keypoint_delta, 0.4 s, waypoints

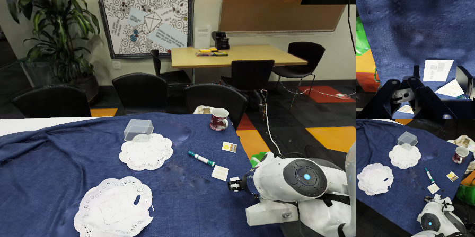R 221 570 385, -5 85 52, -100 0 -9, 55. Camera 588, -1 57 82, 100 1 0

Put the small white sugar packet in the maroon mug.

R498507502480498502517498505
